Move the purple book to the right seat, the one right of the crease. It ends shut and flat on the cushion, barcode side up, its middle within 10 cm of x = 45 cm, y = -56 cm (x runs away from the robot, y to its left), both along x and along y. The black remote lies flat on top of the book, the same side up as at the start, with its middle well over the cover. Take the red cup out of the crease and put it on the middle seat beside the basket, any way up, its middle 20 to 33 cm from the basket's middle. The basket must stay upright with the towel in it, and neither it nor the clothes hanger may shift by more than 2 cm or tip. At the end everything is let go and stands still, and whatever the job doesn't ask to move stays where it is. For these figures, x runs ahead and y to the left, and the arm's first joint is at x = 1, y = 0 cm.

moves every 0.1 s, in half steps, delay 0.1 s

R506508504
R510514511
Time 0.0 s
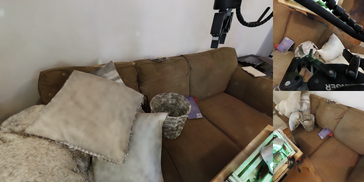C535 R574537367510599488433497426088e665476307

R526534527
R540552543
R563580565
R582600580503500503500
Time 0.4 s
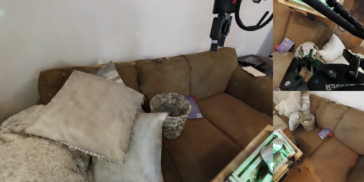C535 R576542370510599486432497426088e665476307

R599620591
R611630595
R616634598504498505500
R616636598504498505500
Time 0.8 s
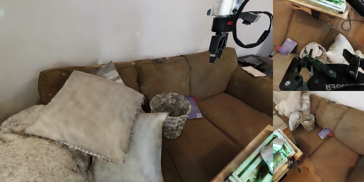C535 R589559384509599486431496427088e665476309

R613636596504498505500
R610636598
R608638600
R607638601
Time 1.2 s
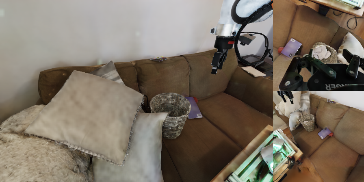C535 R605579399506599487431495428088e664475313

R605638603501496502500
R606638605
R607638607501498502500
R607640607501498502500
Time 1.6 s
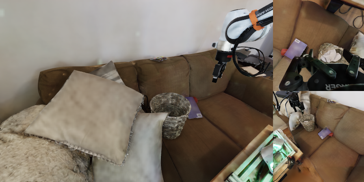C535 R619597412505599487431494428088e660475324

R603638609501502508500
R600634612501504516500
R595628616502512529500
R597626617502516537500
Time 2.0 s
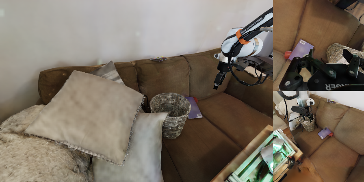C535 R637619427499599488429490430088e654479345

R598622619504522549500
R596620619507524557500
R592618621508528565500
R588616620507530570500
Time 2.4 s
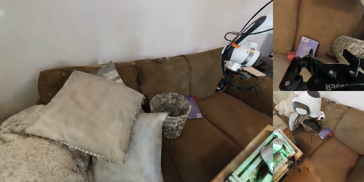C535 R650634439477597491425476438088e654487363

R584614621506530574500
R583614626509530575500
R580616627511530575500
R577618626511530575500
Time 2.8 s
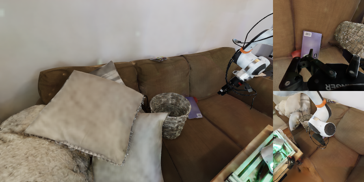C535 R665650452445584499428452450088e670505382

R565614615510528566500
R554610608511524557500
R536594591511518545500
R521578580510514535500
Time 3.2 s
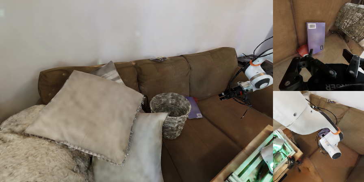C535 R676666465422561511440431460088e691532391

R508554561508508523500
R499534547505506515500
R498514537503504509500
R499500528501504508500
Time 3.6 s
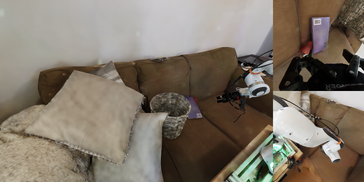C535 R679678472415550517447425459088e697552392

R501492521500504506500
R503492516499502504500
R502492512
R501494510499502504500
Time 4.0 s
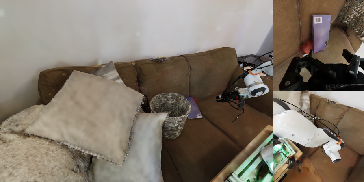C535 R679678473415550518448425459088e697554392

R501496508
R501498504
hold
hold
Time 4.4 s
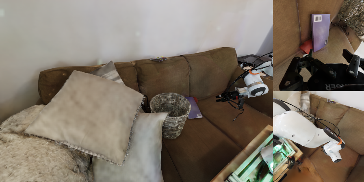C535 R679677475414548518449424459088e697555392

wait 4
R494508500
R491514499
R480536498500500500492
R472556499500500500492
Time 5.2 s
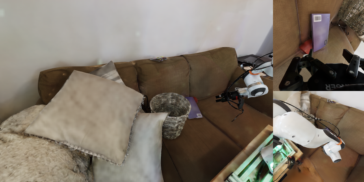C535 R678678475414548518449424460087e697557392

R460584501502500499485
R452606502501500497491
R444618504503500497486
R441620507504498494493
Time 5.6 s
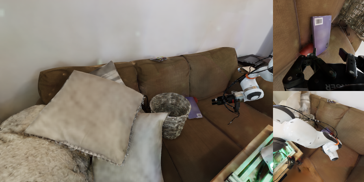C535 R672687473413545518451422461070e696564392

R441610512506498494491
R440596516506498494500
R441578520508498493500
R442564522506498494500
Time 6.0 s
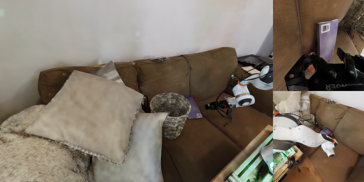C535 R662701473412545518452421461061e692577392

R446552523506498492500
R448544522506498492500
R453538518504498492500
R456534515502500493500
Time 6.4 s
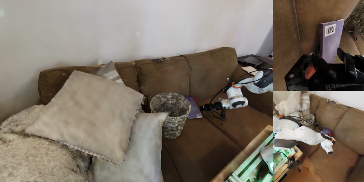C535 R654707475412544518452422459061e687584392

R465528510502500493500
R471524508500500494500
R479522505500500494500
R484522503500500494500
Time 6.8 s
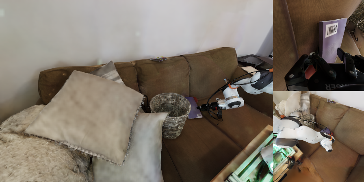C535 R649708476412544518452422459061e685586392

R490522501500500494500
R492520501502500493500
R494520500502500493500
R494520500502500493500
R493520498502500493500
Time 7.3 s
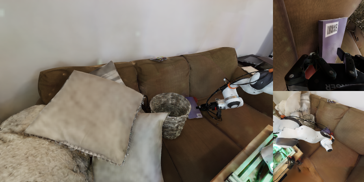C535 R648709477412544518452422459061e684586392

R493518498502500493500
R495518498502500493500
R494516496
R494516496
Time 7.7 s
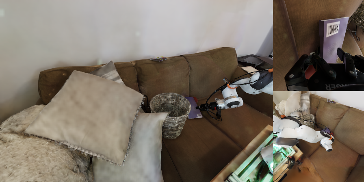C535 R648709477413545519451423460061e684586392

R494514494
R494514494
R494514494
R494514494
R494514494
R494514494
R494514494
R494514494502498495460
R492514494502498495460
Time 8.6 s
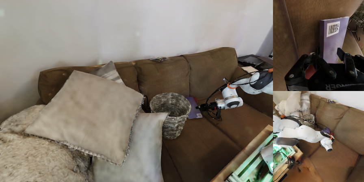C535 R648709478413546519451423460059e683586392

R495508491502498495460
R496500489502498495460
R497478480503498497462
R499458473503498497462
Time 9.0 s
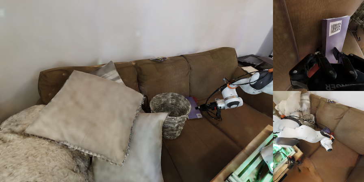C535 R648709478413546519451423460037e684585392

R494426458502498495462
R486400448502496495464
R477376438502496495467
R468358433501496496469
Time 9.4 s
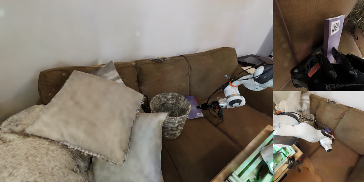C535 R649703475413545520451423460028e686576394

R468358439501496496473
R473362446502496495477
R484388459502496495481
R497412465502498493484
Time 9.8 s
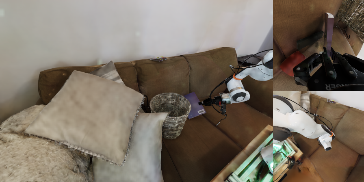C535 R646687471413545519452422460015e689557396

R505442473502500495486
R504458473501500497486
R500470475502500499487e496454495
R500474477
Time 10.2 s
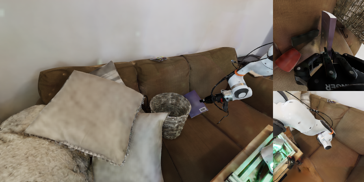C535 R646681470413547518450423460013e688549396

R499474479
R500474481503496497490
R499474484
R497480484
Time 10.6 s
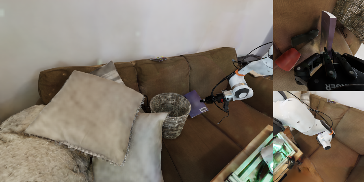C535 R646679469414546520450424460013e688547396

R495490487
R494500489
R496506495
R497508499
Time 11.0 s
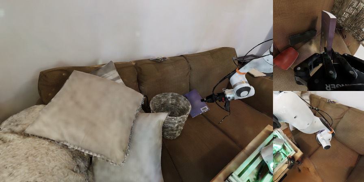C535 R646677467414547519449424459013e688543395

R501506502
R502504506
R502504506
R500504506
R500504506
R500504506
R500504506
R500504506
R500502506
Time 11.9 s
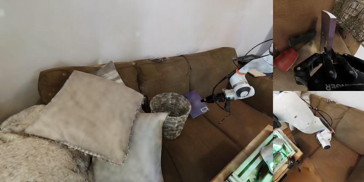C535 R646677466414548518449424459013e687543395

R499502504
hold
hold
hold
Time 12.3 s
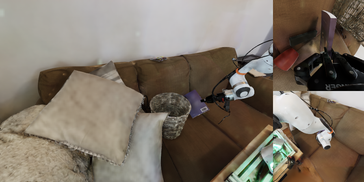C535 R646678467414547518450424459013e688544395

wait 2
R513494500498504501490
R524490502498508501490
R557480506494518502490
R589472506492528503490
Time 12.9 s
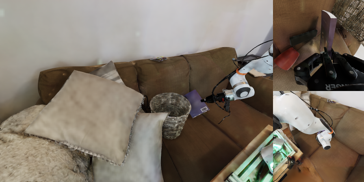C535 R646678467414547519450424459013e688544395

R616472507486544503490
R633470505482556504490
R633480499478568503490
R629492494473574503490
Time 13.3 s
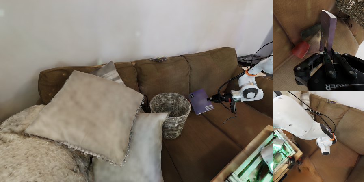C535 R663676472419546536444421474013e694542392

R619500491472578503490
R612504489470578504490
R609504490470580506490
R611504490468580507490
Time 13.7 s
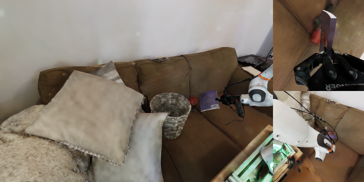C535 R684678474438549561442419505013e701540388

R610506488471576508490
R609508486471572508490
R603520486475560507490
R599530487477550506490
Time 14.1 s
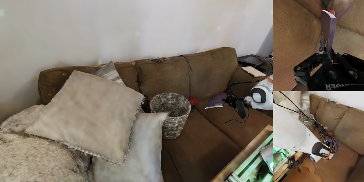C535 R701681475463554575452419535013e704539386

R588542493482536504490
R580556498487528505490
R560564496489518504490e499554511
R542568494490514501490e496556514
